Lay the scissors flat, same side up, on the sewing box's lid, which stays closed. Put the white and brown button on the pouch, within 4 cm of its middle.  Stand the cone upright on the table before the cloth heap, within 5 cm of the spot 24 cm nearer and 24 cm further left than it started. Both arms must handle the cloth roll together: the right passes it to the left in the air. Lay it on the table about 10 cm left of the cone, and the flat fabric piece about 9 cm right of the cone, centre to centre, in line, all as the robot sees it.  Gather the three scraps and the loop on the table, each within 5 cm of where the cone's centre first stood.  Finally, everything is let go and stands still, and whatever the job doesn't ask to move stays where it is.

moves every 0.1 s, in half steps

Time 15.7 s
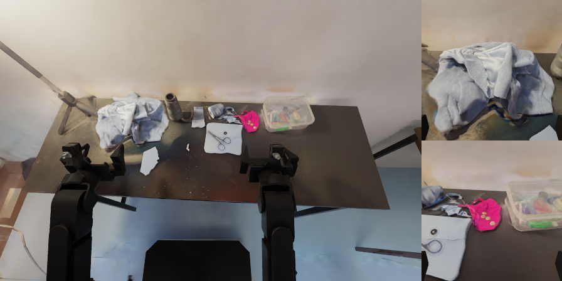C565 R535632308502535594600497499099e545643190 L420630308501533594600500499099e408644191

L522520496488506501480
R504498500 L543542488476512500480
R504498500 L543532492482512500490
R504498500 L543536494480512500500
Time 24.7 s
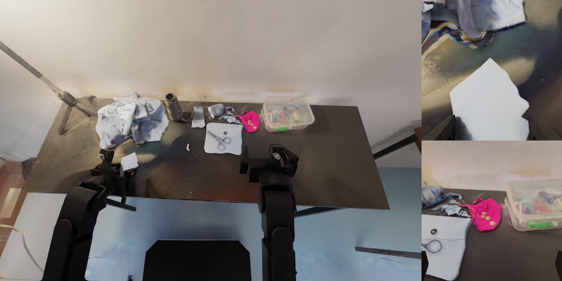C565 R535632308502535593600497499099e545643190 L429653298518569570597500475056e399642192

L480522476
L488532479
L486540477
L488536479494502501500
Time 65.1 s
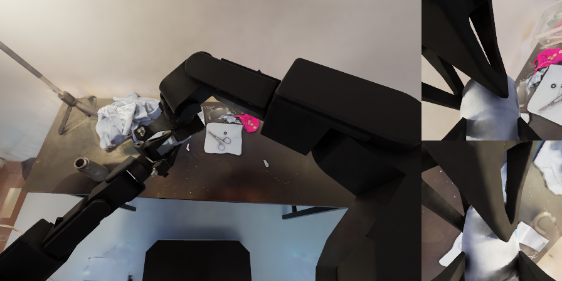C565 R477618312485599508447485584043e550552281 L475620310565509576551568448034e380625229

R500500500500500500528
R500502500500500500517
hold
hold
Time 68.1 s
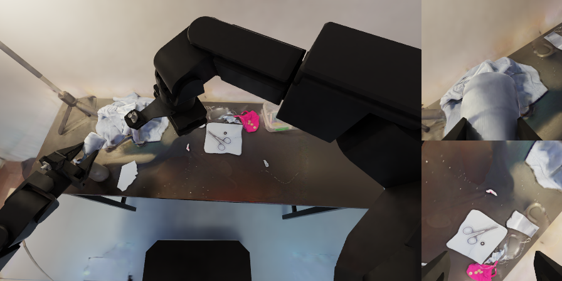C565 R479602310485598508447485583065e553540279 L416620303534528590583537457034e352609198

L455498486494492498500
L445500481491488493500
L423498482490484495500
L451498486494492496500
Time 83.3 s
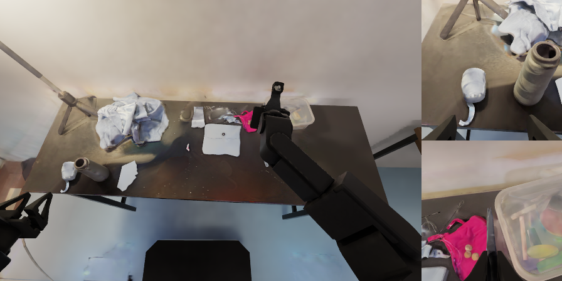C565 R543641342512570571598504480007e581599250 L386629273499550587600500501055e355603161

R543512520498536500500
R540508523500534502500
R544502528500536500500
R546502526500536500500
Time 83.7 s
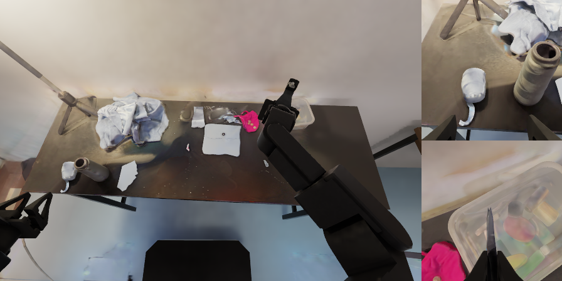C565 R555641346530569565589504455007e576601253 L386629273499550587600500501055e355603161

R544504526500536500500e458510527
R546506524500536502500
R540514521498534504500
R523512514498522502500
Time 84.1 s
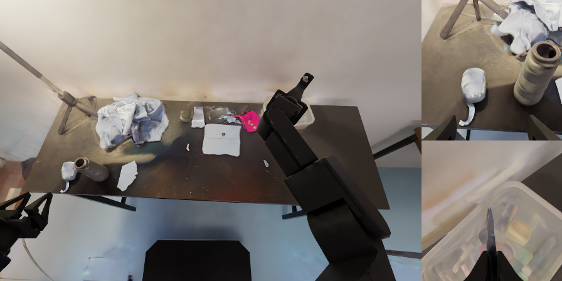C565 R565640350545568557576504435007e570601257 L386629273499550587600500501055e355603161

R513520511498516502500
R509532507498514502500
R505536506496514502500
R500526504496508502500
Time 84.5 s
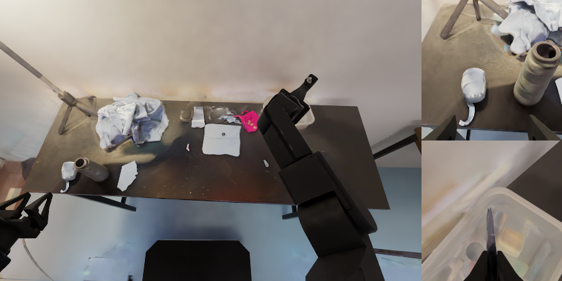C565 R569644351551568552569504428007e566602259 L386629273499550587600500501055e355603161

R492522503
R490520503
R484524503
R482528500
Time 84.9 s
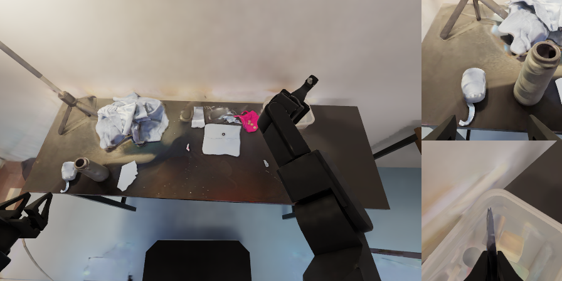C565 R570645352551568552568504427007e565602260 L386629273499550587600500501055e355603161

R482532498
R486532497
R485530493
R483528493
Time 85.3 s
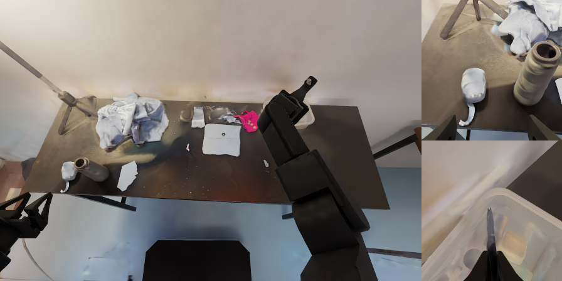C565 R571647353551568552568505427007e564603260 L386629273499550587600500501055e355603161

R482524495
R482520495
R482520495
R482520495
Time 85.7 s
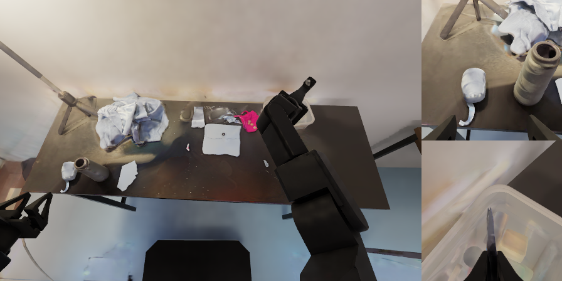C565 R570648352551568552568504427007e563603260 L386629273499550587600500501055e355603161

R486518495
R494510498
hold
hold
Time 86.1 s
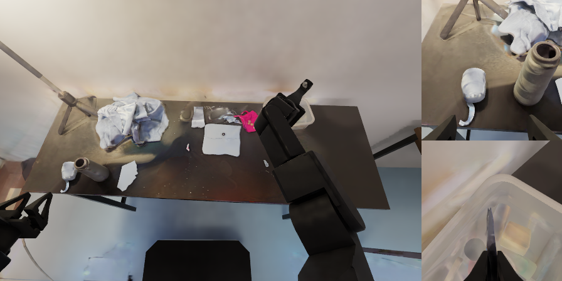C565 R569650352551569552569504427007e562604260 L386629273499550587600500501055e355603161

hold
hold
R500500500500502500516
R500500500500502500516
R498498502500500500511
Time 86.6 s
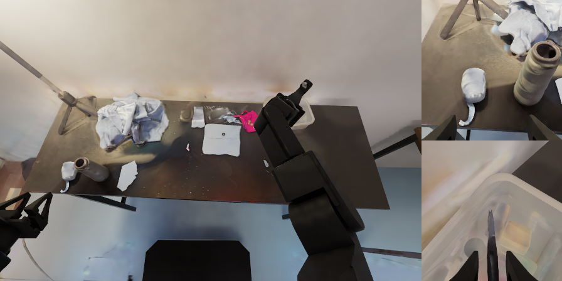C565 R569650352551569551569504427022e562604260 L386629273499550587600500501055e355603161

hold
hold
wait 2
R496468500500498500500
R492436501500496500500
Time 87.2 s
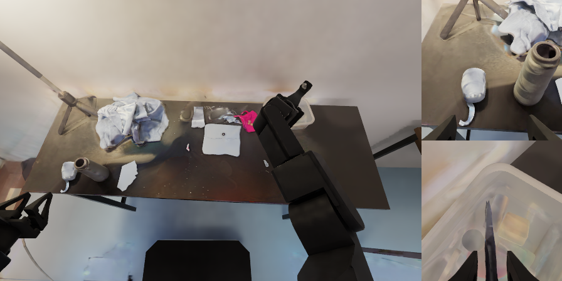C565 R567650350549572549568503427022e563604260 L386629273499550587600500501055e355603161

R473434514504476496500
R461452515504464496500
R450490500498462498535
R442508495496460498535
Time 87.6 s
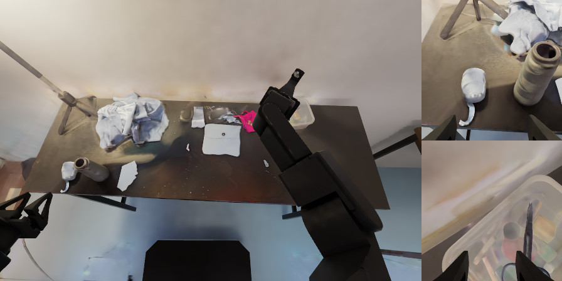C565 R556642354536572560583505445045e567600260 L386629273499550587600500501055e355603161

R445514491494460498520
R451514490494462498500
R453510492494462498500
R451512492494462498500
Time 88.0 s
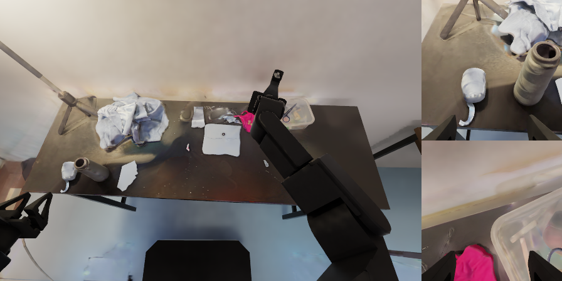C565 R542644353517574565596504471056e570600258 L386629273499550587600500501055e355603161

R449514492494462498500e509504493
R451514492494462498500e504502494
R453514492494464498500
R450514494492464497500
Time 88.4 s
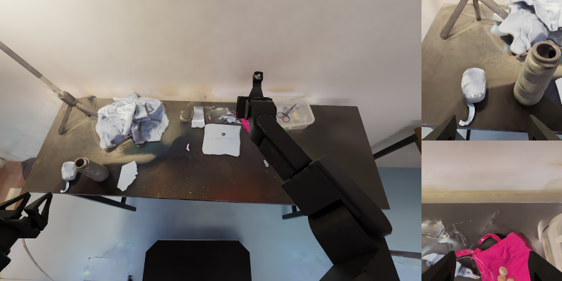C565 R528646352497577564600503500056e570600258 L386629273499550587600500501055e355603161

R452512496495464494500
R456506502497466494500
R453508504496464496500
R452514502494464496500
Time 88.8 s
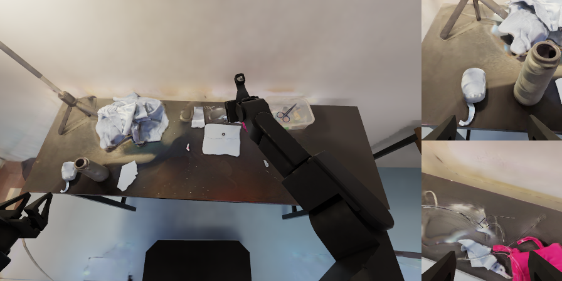C565 R517648352482579558596502528056e569598260 L386629273499550587600500501055e355603161

R464530503494470496500
R476536504496478496500
R492540501497484494500
R498528500496490496500
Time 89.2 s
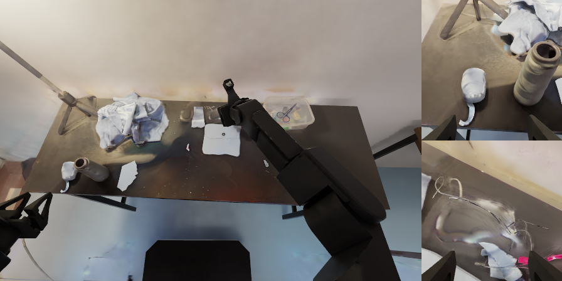C565 R512655351474581553590501543056e566597263 L386629273499550587600500501055e355603161

R504520504e490508501
R503514506
R504516502
R506524497
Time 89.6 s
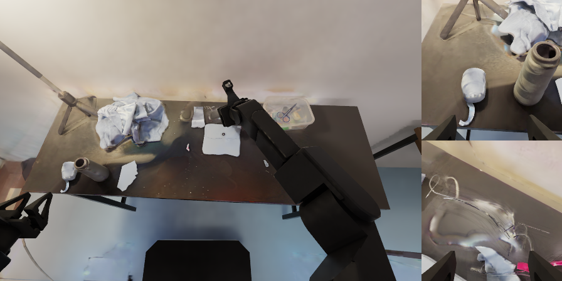C565 R512657353474581553589500545056e564597263 L386629273499550587600500501055e355603161

R506526495
R504526494498500500500
R502524494
R504520496
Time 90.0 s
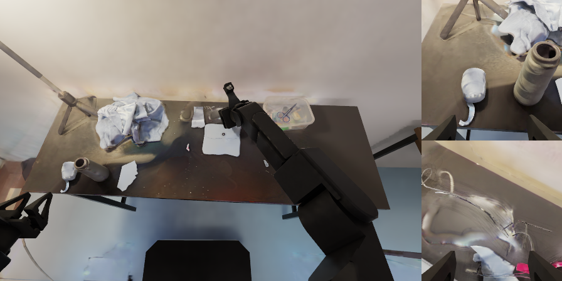C565 R513659353473581553590500545056e564598263 L386629273499550587600500501055e355603161

R502516494
R501512494
R499510494
R498510496
R498510496
R500506496
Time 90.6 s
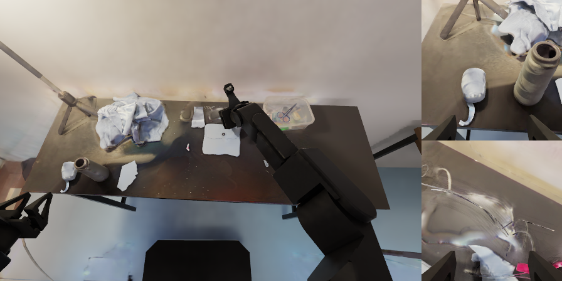C565 R513661352474581552590501544056e563598263 L386629273499550587600500501055e355603161

R500504496
hold
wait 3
R502504500
R504514498
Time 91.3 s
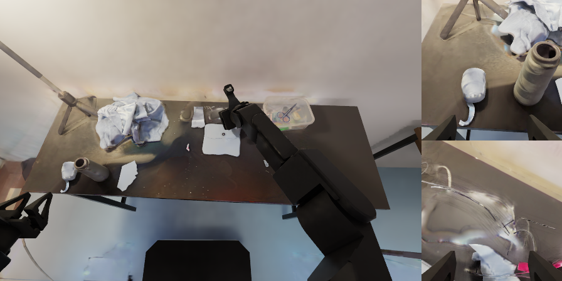C565 R513661352473581553589501545056e563599263 L386629273499550587600500501055e355603161

R504516498
R506524497
R502524498
R498522496
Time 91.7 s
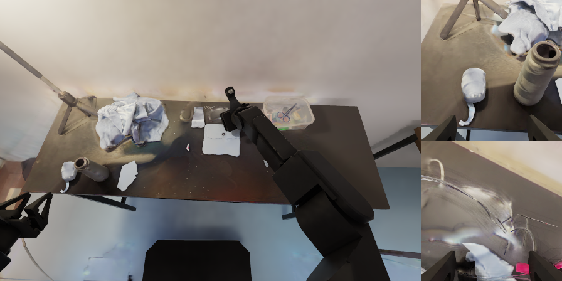C565 R514664352473580553590501544056e563599263 L386629273499550587600500501055e355603161

R498518496
R498514496
R498514496
R500512496
R498510496
R498510496
R498508496
R498508496
R498506496
R498506496
R498506496
R498504496
R498506496
R498504496
R498506496
R498506496500498498495
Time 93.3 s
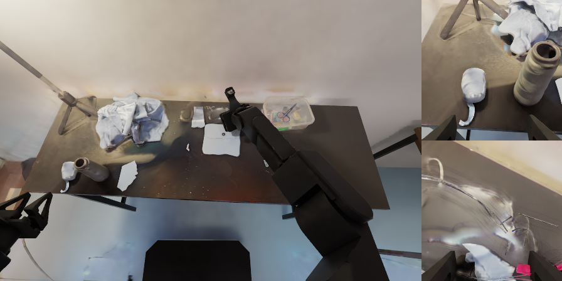C565 R514664352473580553590501544055e563600263 L386629273499550587600500501055e355603161

R498504496500498498495
R500506498498498498495
R500506498498500500495
R504504498500500498495
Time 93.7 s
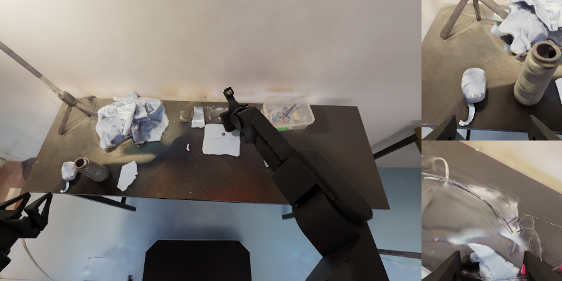C565 R513664352473581553589500546047e562600263 L386629273499550587600500501055e355603161

R504504498500500500495
R506504499500502500495
R506504501500502500495
R508506501500502500495
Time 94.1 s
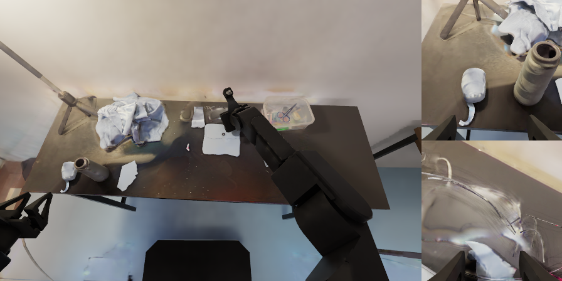C565 R512664352472581552589500546041e562600263 L386629273499550587600500501055e355603161

R508506501500502500495
R510506501498502498495
R510506501498502498495
R510506501500502500495
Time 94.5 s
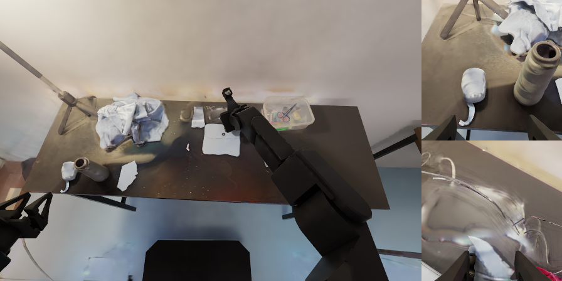C565 R511664352472581552588501547034e562600263 L386629273499550587600500501055e355603161

R512504501500504500495
R514506501500504498495
R512504501500502498495
R512504501500502500495
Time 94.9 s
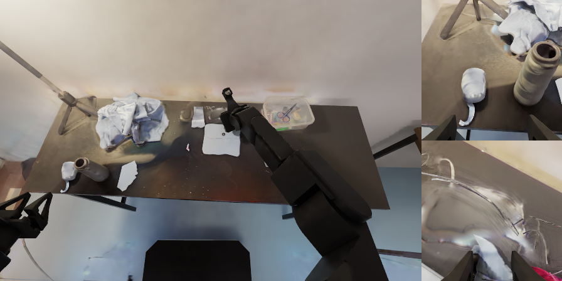C565 R512664352472580552589501546029e562600263 L386629273499550587600500501055e355603161

R512506501500502500495
R510506501498502498495
R512488501498502498508
R514472505
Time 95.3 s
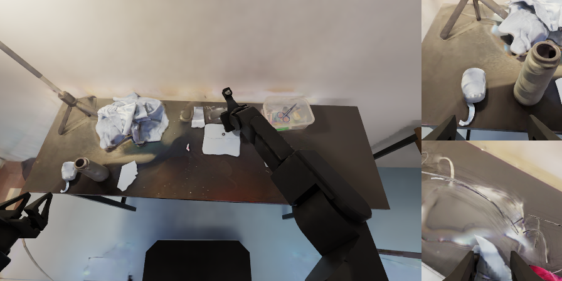C565 R512664351473582551589500546028e562599263 L386629273499550587600500501055e355603161

R510448503
R512426503
R505434510508500505500
R497450516510498505508
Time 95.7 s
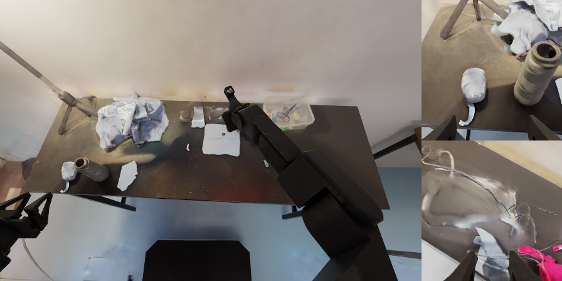C565 R514660349475583549589500546026e566598262 L386629273499550587600500501055e355603161

R497464516508500505500
R500500500500500500500
R500500500500500500508
R500494504
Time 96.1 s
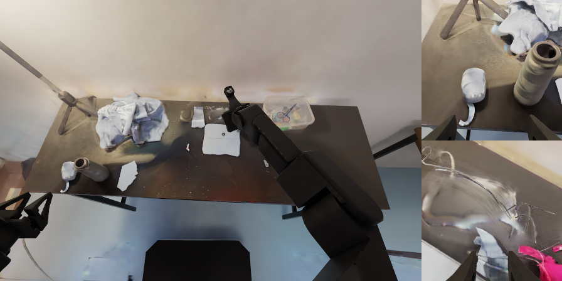C565 R514661349475583549589500545024e566598262 L386629273499550587600500501055e355603161

R498490506
R499488506502500502508
R498486506
R500486502504500502534
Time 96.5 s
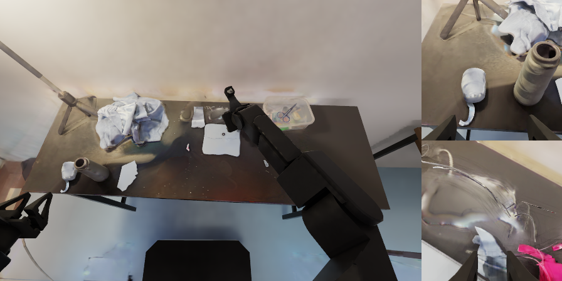C565 R514661349475583549589500545029e566598262 L386629273499550587600500501055e355603161

R502486496504500502535
R503490488502498500522
R513492485
R515492493
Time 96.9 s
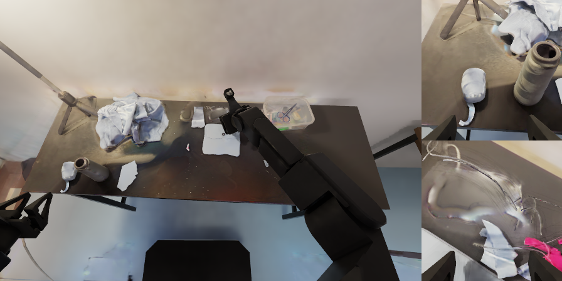C565 R514661347475583549589500546056e567599261 L386629273499550587600500501055e355603161

R508492499
R504492502
R504492502
R504492502
R504492502
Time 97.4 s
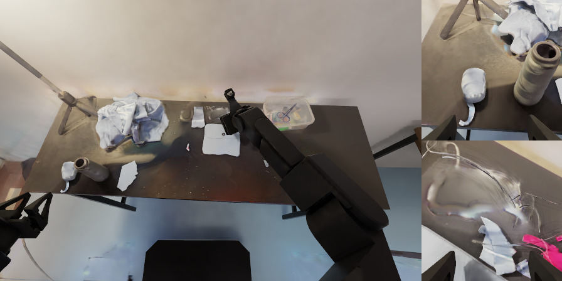C565 R514660346475583549589500546056e568599260 L386629273499550587600500501055e355603161

R504494502
R504494502
R502496502
R502496502
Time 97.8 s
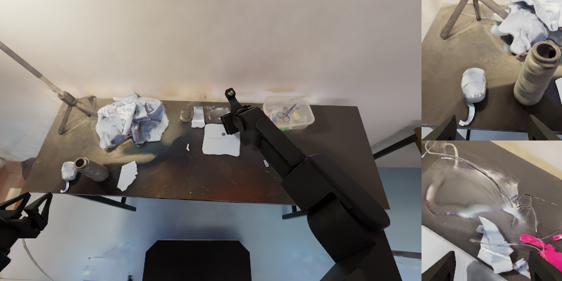C565 R515660347475583550589499546056e568598260 L386629273499550587600500501055e355603161

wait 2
R496490504502488502495
R492482505502474502495
R499480514502474500495
R506476523504476500495
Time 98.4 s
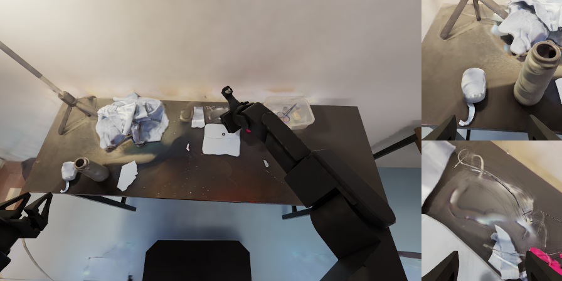C565 R511656347463581546579501562050e569595262 L386629273499550587600500501055e355603161

R500488518500472498495
R497498516498472498495
R494508520500476498495
R482516519500474500495
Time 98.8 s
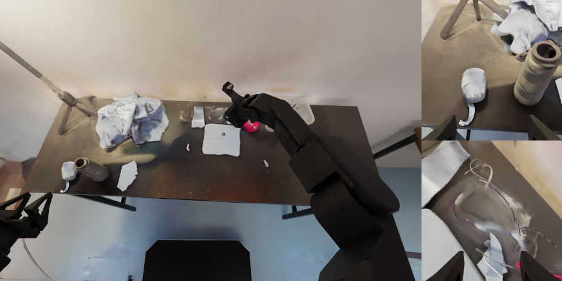C565 R511654349453580538563500577042e567590266 L386629273499550587600500501055e355603161

R483526511498484500495
R499526512498498496495
R504522504
R496520502
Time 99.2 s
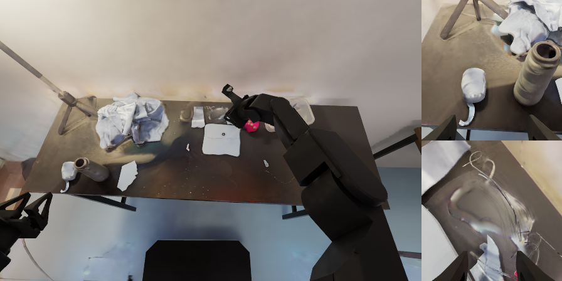C565 R512658351452580536561500579037e562588269 L386629273499550587600500501055e355603161

R488518501
R484518501
R486514499
R488508499
